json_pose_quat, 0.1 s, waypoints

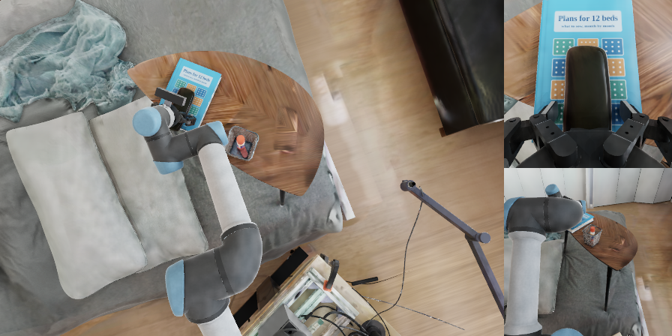R 818 -302 26, 13 -34 -93, -92 -38 1, 85. Camera 401 -231 1361, 8 -8 -99, -71 -70 0
{"arm": {"position": [0.818, -0.302, 0.026], "rotation": [0.105, 0.817, -0.546, 0.152], "gripper": 0.085}}

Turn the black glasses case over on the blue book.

{"arm": {"position": [0.810, -0.280, 0.036], "rotation": [0.213, 0.768, -0.514, 0.318]}}
